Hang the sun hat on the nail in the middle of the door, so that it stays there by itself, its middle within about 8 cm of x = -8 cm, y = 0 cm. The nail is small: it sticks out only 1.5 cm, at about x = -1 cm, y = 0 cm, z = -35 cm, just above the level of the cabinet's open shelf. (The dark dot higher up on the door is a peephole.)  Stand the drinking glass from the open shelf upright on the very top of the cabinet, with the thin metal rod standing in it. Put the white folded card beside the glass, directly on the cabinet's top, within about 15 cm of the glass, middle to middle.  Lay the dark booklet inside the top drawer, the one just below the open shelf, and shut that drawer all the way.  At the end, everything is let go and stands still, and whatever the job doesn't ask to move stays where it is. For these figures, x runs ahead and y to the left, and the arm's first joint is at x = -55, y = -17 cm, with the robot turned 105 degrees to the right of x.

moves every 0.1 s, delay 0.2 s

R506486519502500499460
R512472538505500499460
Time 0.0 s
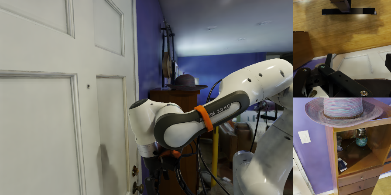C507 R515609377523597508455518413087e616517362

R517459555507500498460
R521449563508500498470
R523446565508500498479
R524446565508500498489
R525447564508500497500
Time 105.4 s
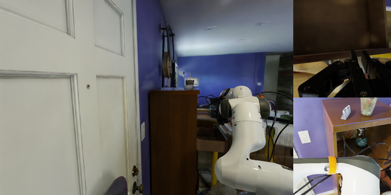C507 R664608567471585543532466589014e624545435

R459506497499490527495
R472505500500492520500
R472504501499492518495
R468503500498492519495
R471502500498493517500
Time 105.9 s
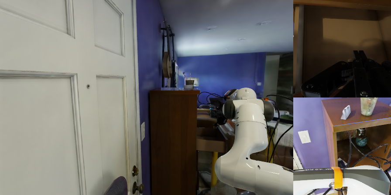C507 R647610563442573536533481593003e628548436

R469502500496493517500
R466502500495493518500
R465501500494493518500
R464501501493493516500
R463500501492493515500
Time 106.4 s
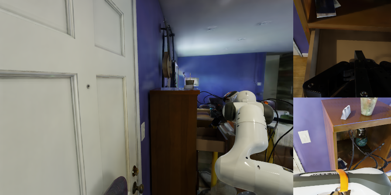C507 R633611562427563527527491596000e629551438

R461499501492493515500
R473499503494495511500
R472500503493494509500
R469500503492494509500
R465499503492493509500
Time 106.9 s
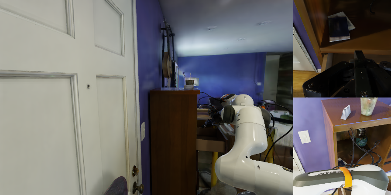C507 R616611560417554514519503598000e629557442

R472501504493495507500
R475502505494496506500
R480502505495497505500
R484501504496497504500
R487501504497497504500
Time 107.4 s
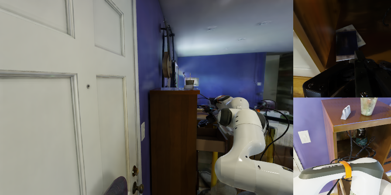C507 R602612560413549503511513599000e626562446

R490501503497498503500
R493501503497498503500
R495501503497498503500
R496501503497498503500
R497502503498499503500
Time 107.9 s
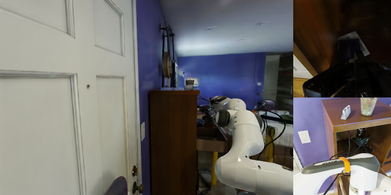C507 R595612560412548499508516598000e624564447

R497503503498499503500
R499502502498499502500
R501501502
R503501503
R505501502
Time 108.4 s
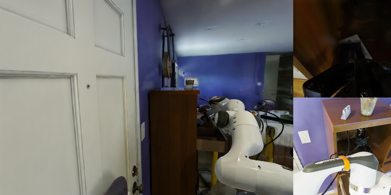C507 R592612560412547498507517598000e624565448

R505502502
R505502502
R506501503
R506498504
R505494505
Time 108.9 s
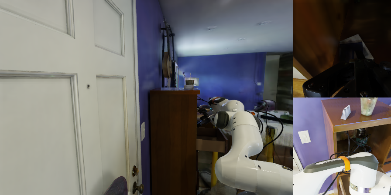C507 R592613560411546496506520598000e624567449

R503492504
R501493502
R500496501
hold
R499501499
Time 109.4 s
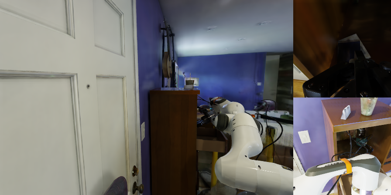C507 R594612561411545497506519598000e624570450

R499502499
R499501499
hold
hold
hold
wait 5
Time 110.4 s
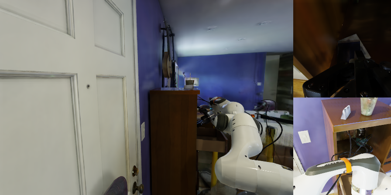C507 R594612561411546497506519598000e624570450

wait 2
R486501500500499500500
R471503501499497500500
R471503501499497500500
R463505503498496500500
R460506504498497500500
R470506505e489509506
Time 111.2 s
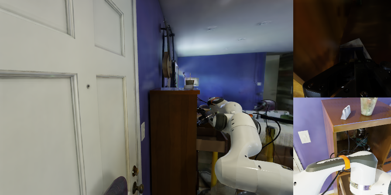C507 R587613560411545493503520598000e622570451

R467508506498498500500
R466509507498498500500
R472508507
R472509509499498500500
R475509510e489529511
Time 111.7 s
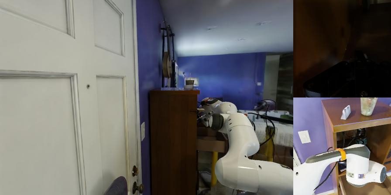C507 R574613560411545488498523597000e617570452

R477509510499498499500
R480508510e490534511
R486507509
R493506507
R499505506e499523506
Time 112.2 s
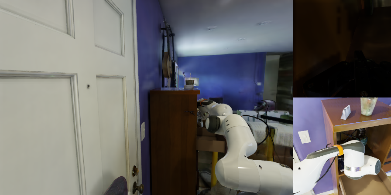C507 R564615560412544484495525597000e613573454

R502504506
R503503506e501521505
R502507506e501521505
R502510505
R503512504
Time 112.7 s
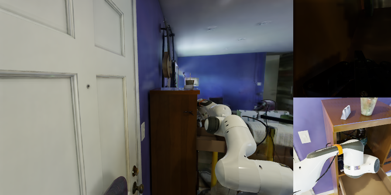C507 R563615561412544484495525597000e612575455

R504512505
R505507505e501515503
R505507506
R505507506503500499500
R505506506503500499500
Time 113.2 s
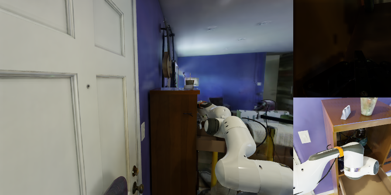C507 R562619561412543483495527596000e612577455

R505505506503500499500
R505503506503500499500
R504502506504500499500
R504501506504500499500
R504502506504500499500
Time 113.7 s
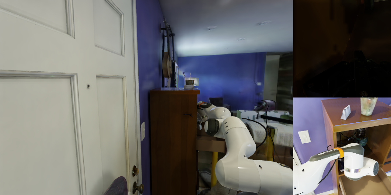C507 R562621561411543483495528596000e612578456

R504502506503500499500
R504502504
R502502503
hold
hold
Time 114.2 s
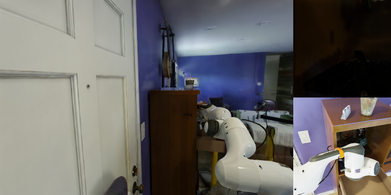C507 R563621562412544484495525597000e612580456

R499501498
R499501498
R499501498
R499501498
R499501498
R500501498
R500501498
R500501498
R506501496
R512501495
R517501494
R522501492
R525501492
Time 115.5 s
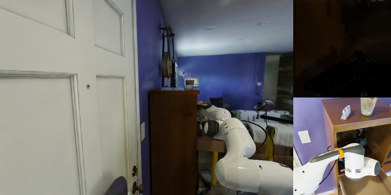C507 R564621562412544484495524597000e612581456

R526502491
R527502491
R527503490
R528503490
R528504490
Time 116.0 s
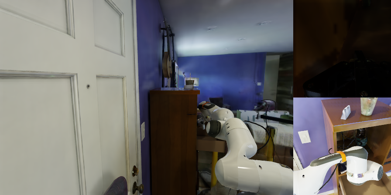C507 R571620561411543485495525597000e615581455

R522504491
R516504493
R510504494
R508504495
R507492495
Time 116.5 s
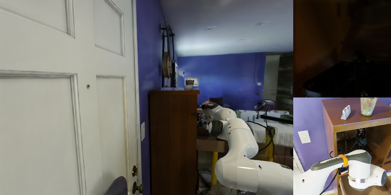C507 R576620560411543485495525597000e618581455

R506481495
R520476494503501495514
R533472495506503493514
R533473494506504493511
R538476494508505492519
R540482494508506491517
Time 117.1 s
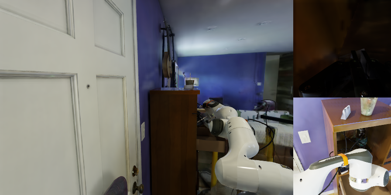C507 R583617559413548487497522598014e619575453

R537487493508506491517
R538492490509506490530
R537494488509506489521
R535495487508505489520
R523493488506504492512
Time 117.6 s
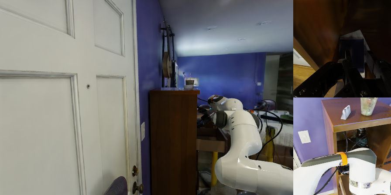C507 R599615558419559497505512599039e622562447

R518494488506503493525
R515496490505503494521
R514497491505503494518
R513496492505503494509
R511495493505503495500
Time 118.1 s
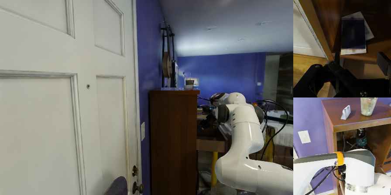C507 R608616555425566501508507599068e622553443

R509493494505502496500
R507493494504502496500
R507493495504502496500
R507493496504503496500
R505493497504503497500
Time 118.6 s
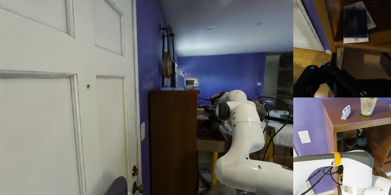C507 R613617553428570504509504600073e622549440

R502492497503502498500
R500491498503502498500
R499491499503502499500
R499491500503502499500
R498491500503502499500
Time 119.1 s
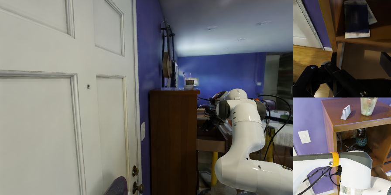C507 R615618552430571505510502600073e621547438

R498492500
R497493500
R497496500
R497499501
R498501502
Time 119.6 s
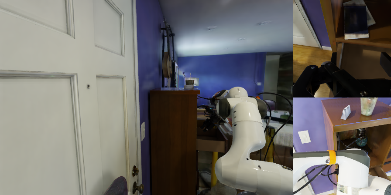C507 R615615551431572508511500599073e620544437

R499502503
R500501503
R500500503
R500500503
R500500502
